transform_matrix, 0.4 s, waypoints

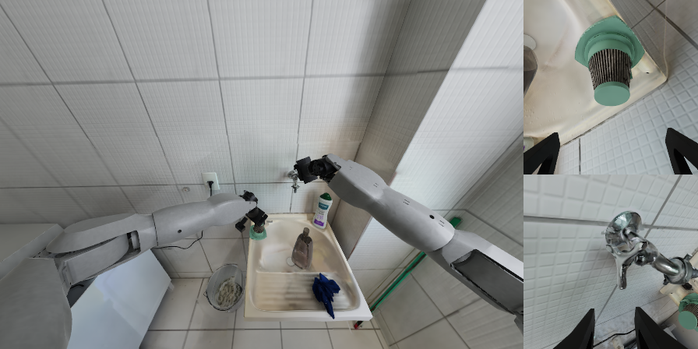R 750 -102 435, 78 24 -58, -50 -33 -80, 30. L 689 106 189, 38 -12 -92, 62 77 15, 84. Base. Camera 149 61 799, 85 1 -53, 0 -100 -2
right matrix: 0.387 -0.496 0.777 0.750 -0.911 -0.335 0.241 -0.102 0.141 -0.801 -0.581 0.435; gripper: 0.030
left matrix: -0.688 0.620 0.377 0.689 0.628 0.769 -0.119 0.106 -0.363 0.155 -0.919 0.189; gripper: 0.084
base: 0.000 0.000 0.000

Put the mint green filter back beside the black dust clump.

done
